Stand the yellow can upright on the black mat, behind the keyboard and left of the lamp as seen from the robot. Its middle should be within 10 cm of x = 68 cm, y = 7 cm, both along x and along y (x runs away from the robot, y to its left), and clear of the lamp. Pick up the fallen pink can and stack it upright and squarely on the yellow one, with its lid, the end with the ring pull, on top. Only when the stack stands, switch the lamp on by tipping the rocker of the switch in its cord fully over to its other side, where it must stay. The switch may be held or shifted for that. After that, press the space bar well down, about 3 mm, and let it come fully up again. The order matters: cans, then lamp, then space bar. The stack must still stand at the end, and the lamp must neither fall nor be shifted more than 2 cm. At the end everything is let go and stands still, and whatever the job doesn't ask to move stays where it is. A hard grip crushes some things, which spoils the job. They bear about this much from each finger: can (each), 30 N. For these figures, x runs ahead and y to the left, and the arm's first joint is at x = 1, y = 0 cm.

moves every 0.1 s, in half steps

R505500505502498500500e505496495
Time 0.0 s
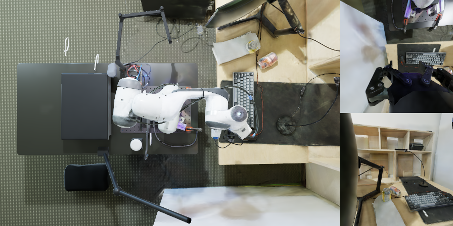C590 R574897232508597478507522597088e450828262

R520502521506496501500e518488483
R543504544512490502500e539474465
R572506573523484502500e568458445
R601508601529480505500e604444431
R624514628534478509500e643434429
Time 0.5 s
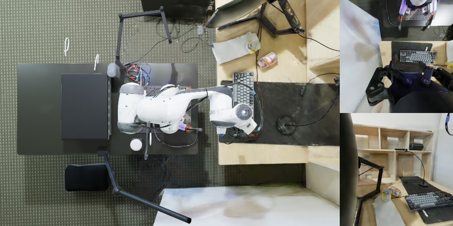C590 R580898240509598485500515599088e454825257

R639524650534478513500e678432437
R649538671533478517500e710436458
R654554688530480522500e732448491
R652568705524482523500e743464528
R646584718515482520500e742484571
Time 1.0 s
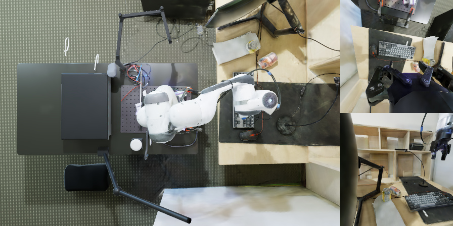C590 R605907277500600509482491598088e488815249

R610564655506488515500e679496569
R599574660502490512500e663514595
R591580676499488508500e646530618
R584590707497486505500e634546645
R571602728492482501500e620562669
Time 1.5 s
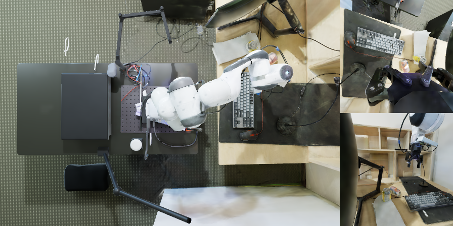C590 R618922310492599510472488595088e515817266

R557608732487480496500e595574687
R546604726484480490500e565584692
R537592705484480486500e537586680
R528574666486484486500e518580651
R525552622490488485500e506566614
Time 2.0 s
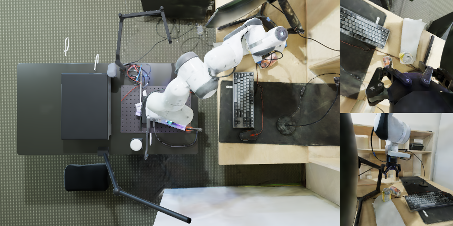C590 R620940349495600502459497591088e525828294

R524530577494492489500e502548577
R525510541497498492500e501528542
R523498517
R519494505
R514494502
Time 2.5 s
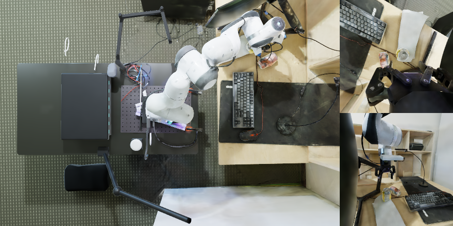C590 R622943356500600499456501590088e525833302

R509496505
R505498505
R503500504
hold
hold
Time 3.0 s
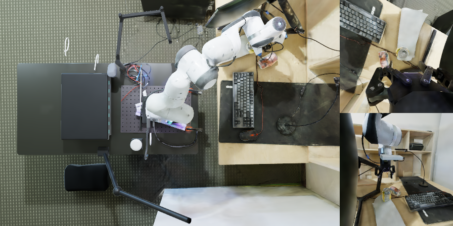C590 R623942357500600500457500590088e525834303

hold
hold
hold
hold
hold
hold
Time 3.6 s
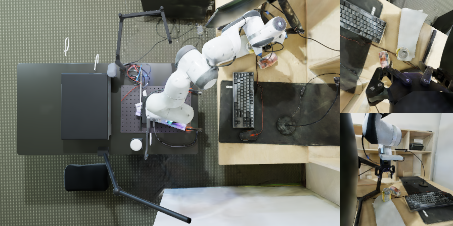C590 R624942357500600499457501590088e525834303

hold
R496512499
R494526499
R488560500
R484592499
R486614500
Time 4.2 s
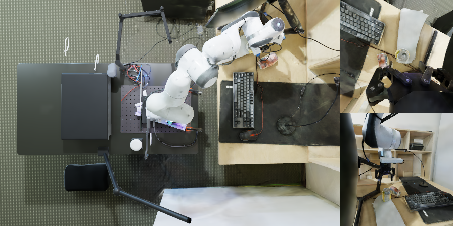C590 R622947357498600499458500591088e525835304

R492622499
R498608498
R502590498504496497500
R504562499506496497500
R504540501506496497500
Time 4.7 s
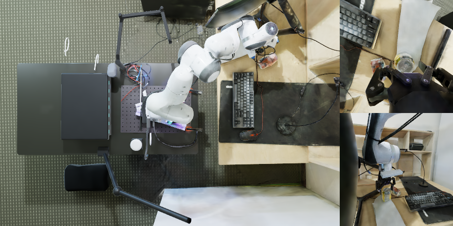C590 R620967356497600498458501591088e528843310

R505520503505498495500
R505508503505498495500
R503504506505498495500
R503504504505496495500
R501504504503496495500
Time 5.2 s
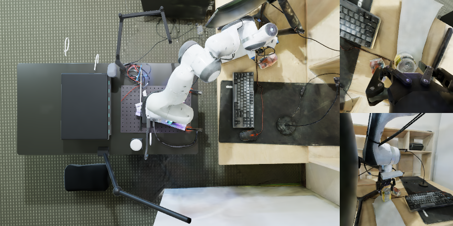C590 R621968356498600498458501591088e529843311

R500504502504496497500
R498504500
R498502498
hold
R498496498
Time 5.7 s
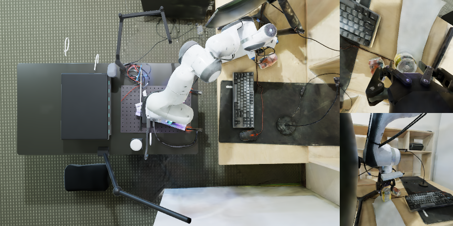C590 R621969357499600499456500590088e530843311

R496496499
R496494501
R496494501
R496494501
R498496498
hold
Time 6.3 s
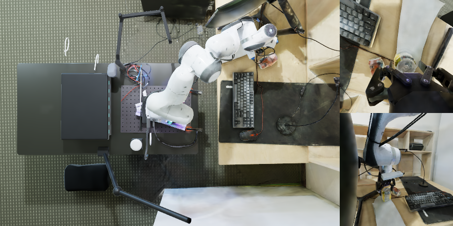C590 R621968357499600500456500590088e529843310

hold
R500500498500500500478
R500500500500500500478
R500500500500500500480
R500500500500500500491
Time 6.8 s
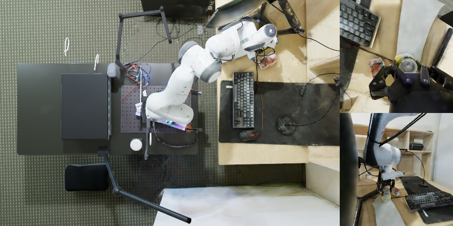C590 R621968357499600500456499590066e529843310

hold
hold
R500492500
R500482498
R499464496
R499446492
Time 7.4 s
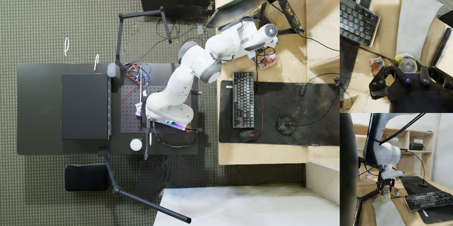C590 R621966357499600501456498590066e529842309

R498446488
R496452485
R494470485494500501500
R492484485492500501500
R492494487492500501500
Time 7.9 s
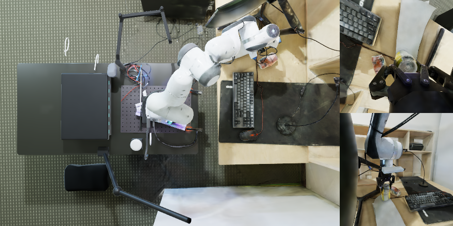C590 R622960357499600504457496590066e528838306

R494498487492500501500
R494498489492500499500
R496496488492500499500
R497496492494500499500
R497496494
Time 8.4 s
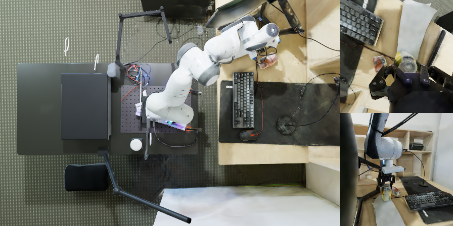C590 R621960356499600501455499589066e527838307

hold
hold
hold
hold
hold
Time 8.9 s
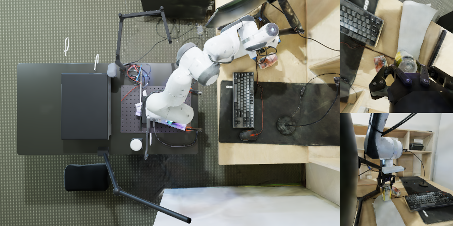C590 R621959355500600500456500590066e527838307

hold
R503488495
R506474487
R511442468
R516412451
R526410419
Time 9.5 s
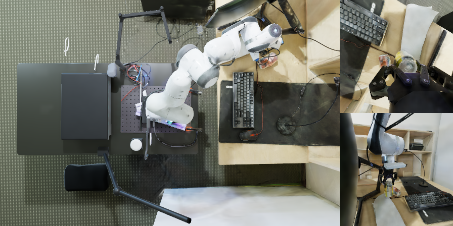C590 R624952350500600499457501590066e526835303

R530420396502496502500
R539452364503490504500
R546478345503486504500
R552498334502484502500
R556506331502482502500
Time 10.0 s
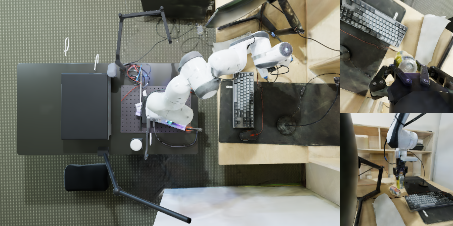C590 R631944326499600498456501590066e527829294

R557514339504482499500
R560518345504482497500
R562528352506484497500
R566536358505484495500
R571546359505484495500
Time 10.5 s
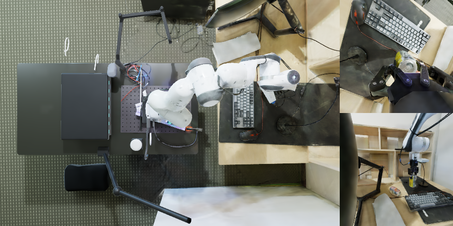C590 R640947291496600498449499586066e535829286

R577554360505486493500
R581562361503486493500
R587562363503486493500
R585568385501486494500
R582572404501488494500
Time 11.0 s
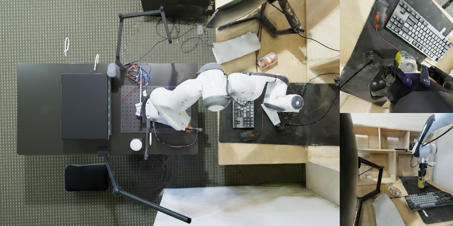C590 R647954265496600499445498584066e544834281

R570574442501490494500
R560572468501492492500
R551560490501492492500
R544548499503492491500
R541532502503494493500
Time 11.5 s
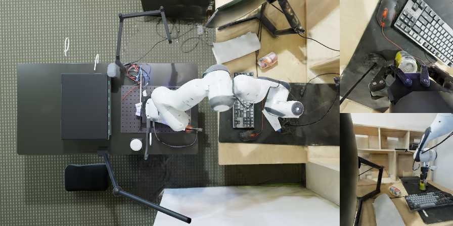C590 R651964257496600498444499583066e551840281

R538520500503494493500
R538514500503494493500
R536514500503494493500
R533514501503494493500
R533516501503496493500
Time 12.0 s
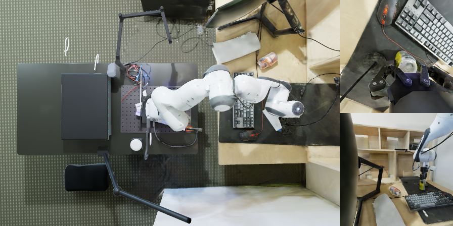C590 R653965257497600499443499582066e552842281

R528516500503496493500
R520514497
R512508498
R504502501
R501496504
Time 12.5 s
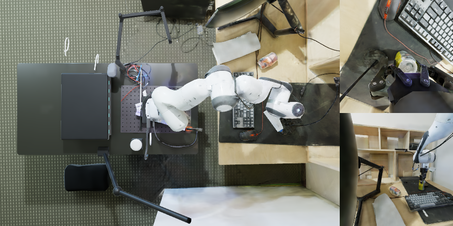C590 R656967257499600500442500581066e554844281

R499494504
R496494503
R496496501
R494496501
R494496501
R494496501
R494496501
R494496501
R494498501
R494500501
R494504501
R494506501
R494508501
R494510501
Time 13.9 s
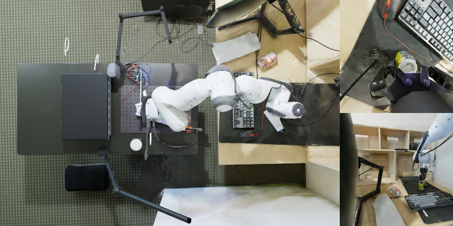C590 R656967257499600500442500581066e554844281

R496510501
R496510501
R498508502
R498506502
R500506502
R500506502
R500506502
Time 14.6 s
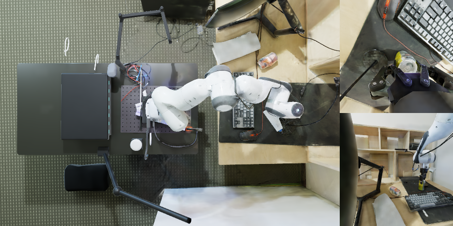C590 R655968257499600500442499581066e554844281

R500504500
hold
hold
hold
R500502498500500500522
R500502498500500500522
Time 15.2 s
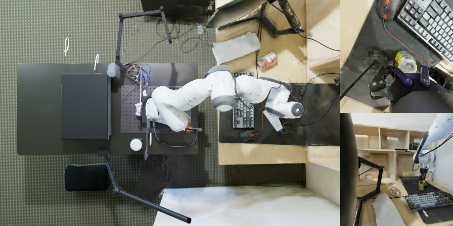C590 R655968257499600500442500581073e554844281

R500502498500500500520
R500500500500500500510
R502484500
R502470500
R502430502
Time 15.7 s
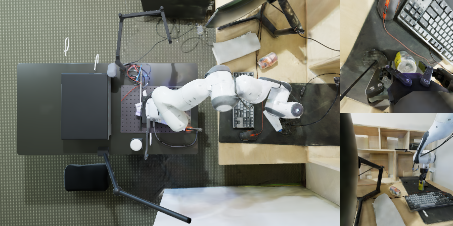C590 R656968257500600500442500581088e554843281

R502392500
R492390542
R483402586500500502500
R476438640500502502500
R467468671500504502500
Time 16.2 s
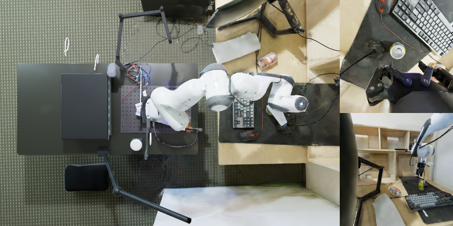C590 R657953271504600503440499580088e547837282

R461494685498506502500
R463506686498506500500
R470518679498506498500
R477528674499506496500
R482538667499508496500
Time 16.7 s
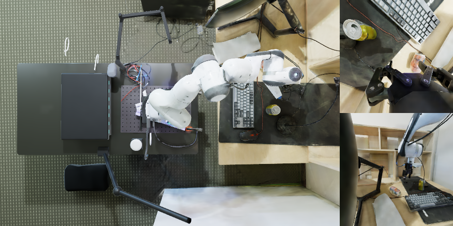C590 R651954305504600506439498580088e541837291

R488548664497508494500
R497550646497508496500
R505546631497508496500
R513536593497508496500
R518526562497508496500
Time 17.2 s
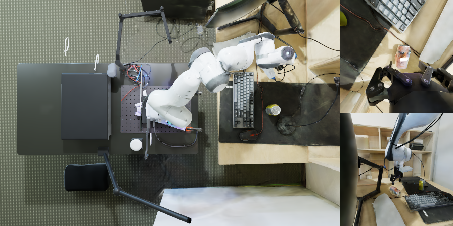C590 R646962334507600507440498580088e540842301

R519516531498508498500
R519508515498506498500
R517504505498506500500
R515502504498506500500
R515502504498506500500
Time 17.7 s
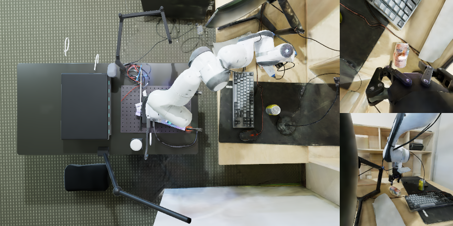C590 R647963337508599507440499580088e540844303

R512504502498506500500
R511504502
R508504499
R504504499
hold
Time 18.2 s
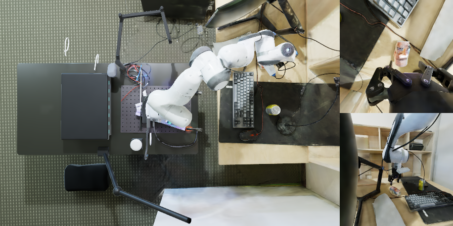C590 R649964337508599506442500582088e541846304

R495498497
R495496497
R496496499
R496496499
R496498501
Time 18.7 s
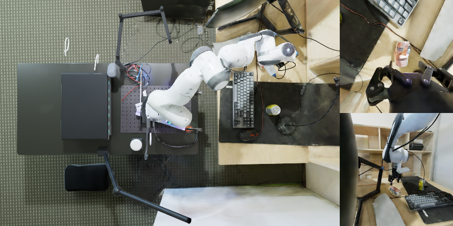C590 R649964337508600506443499582088e542846304

R496498499
R496498499
R496498501
R498506498
R497514496
R499534494
R501556492
R505572493
R510582496
R516582501
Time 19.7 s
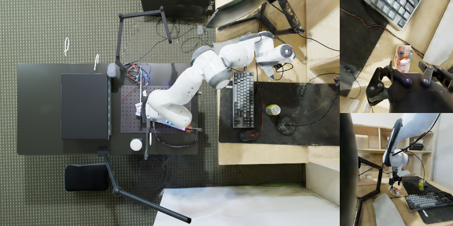C590 R648972335505600504444499583088e543850305

R519580507503498493500
R522568511503496493500
R522560513503496493500
R522544511503496495500
R522534509503496495500
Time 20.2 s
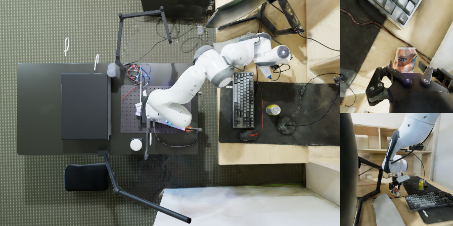C590 R648983336505600503444500583088e546855307

R522522509505496495500
R519514507505496495500
R517510507505496495500
R515510508505496495500
R513510508505496495500
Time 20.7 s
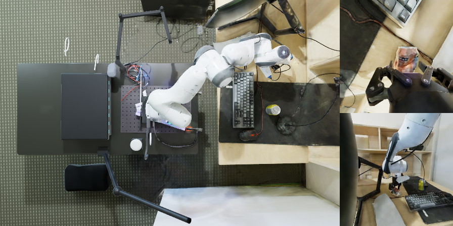C590 R649984336506600504444500583088e547857308

R513510506505496495500
R511510504503496495500
R508508501
R504504501
hold
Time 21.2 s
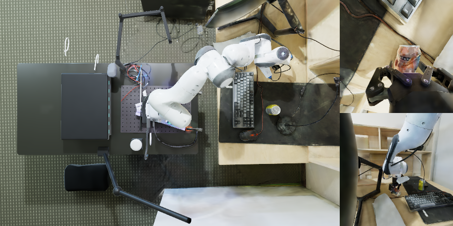C590 R651985336508600506442500582088e548858307

hold
hold
hold
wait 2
R498498498500500500483
R498498498500500500483
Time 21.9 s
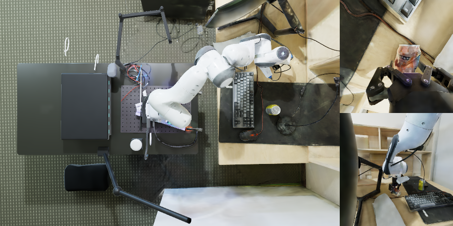C590 R651985337508600506442500582080e548858307

R498498498500500500486
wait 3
R498488498
R497476496
R499452494
R498428490
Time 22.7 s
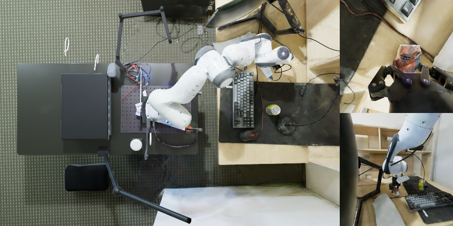C590 R652983337509599507442500582071e548857307

R494426489
R484434488
R478456487497500505500
R473476486495498507500
R475488486493498507500
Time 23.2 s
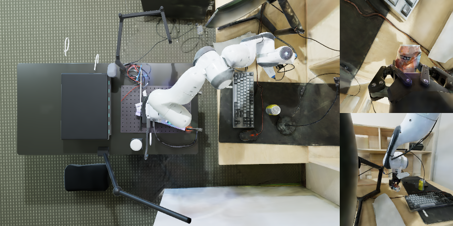C590 R653975337510599509443499582071e546853305

R477492485493498505500
R480492487493498505500
R480490487493498505500
R482490491495500505500
R489490494
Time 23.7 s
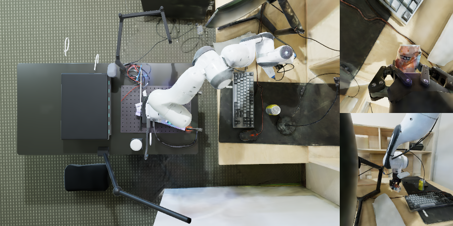C590 R651974336508600506441500581071e545852306

R493492497
R498496498
hold
hold
R502504502
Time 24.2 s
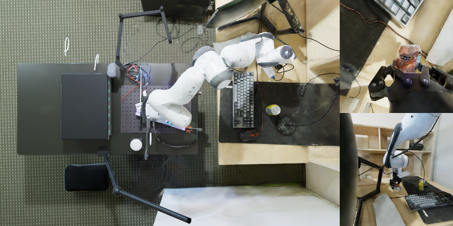C590 R650973335507600505442500582071e545851305

R502504502
R502502502
R502502502
R502502502
R502502502
R502502502
R504494489494496501500
R505486479488492504500
R506464450471482509500
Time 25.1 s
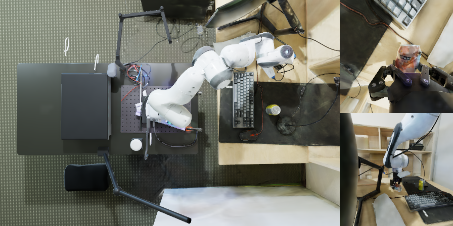C590 R650973334507600503441501581071e545851305

R511442427460474515500
R514422411448468516500
R517414404442466519500
R519414402440462520500
R523418401439458522500
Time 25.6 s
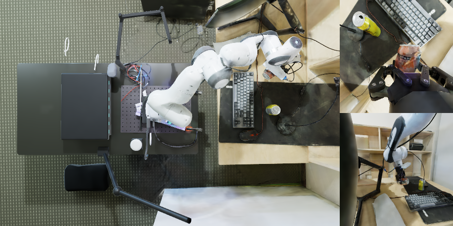C590 R650958314497595469426519564071e544850306

R525424401437456522500
R527428401437456522500
R527430403435456525500
R527430405435456525500
R527436405435456527500
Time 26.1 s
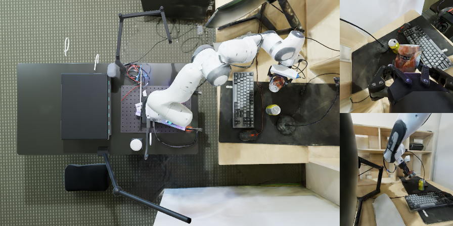C590 R652942293497574433410528534071e543853309

R525444405435456527500
R523460401435456527500
R518474398436456528500
R516494394436456528500
R519508392438456528500
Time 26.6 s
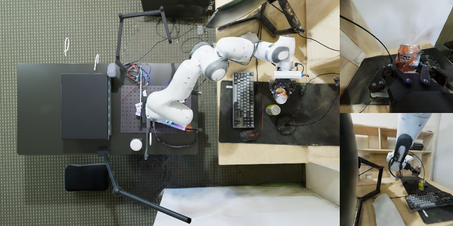C590 R655934272508540409402521500071e541858314

R518518394442458528500
R518522396444458527500
R516532421459468523500
R512538445474478516500
R512536472489488510500
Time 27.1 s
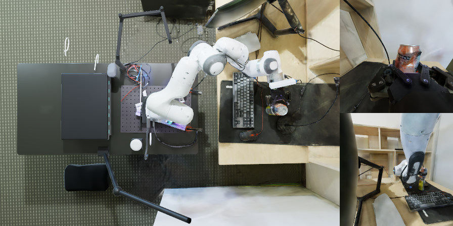C590 R656939254522513403402505479071e540864319

R515528490497492505500
R514516502500494502500
R515510506502494502500
R515508508504494501500
R515508508504494501500
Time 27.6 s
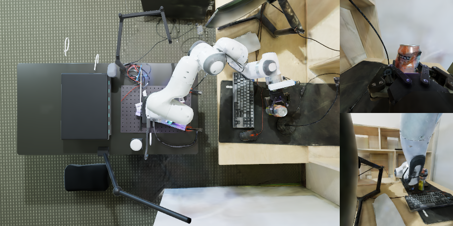C590 R656940252523512403403503477071e540867320

R513508506504494501500
R511508506
R509506505
R505504503
R502502502
